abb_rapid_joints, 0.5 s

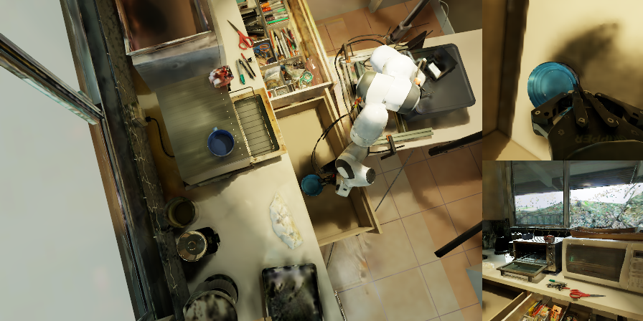R joints 36 35 17 -127 -80 146 17, 338 389 81, 41 -14 -90, -89 -30 -36, 4. Camera 796 507 1773, -3 -18 -98, -98 19 0
MoveAbsJ [35.8,35.2,16.9,-127.5,-80.2,145.9,16.9], vmax, fine, tool0;
g_MoveTo 4.2;

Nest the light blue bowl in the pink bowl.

MoveAbsJ [35.8,35.1,16.9,-127.5,-80.2,145.7,16.9], vmax, fine, tool0;
g_MoveTo 36.5;
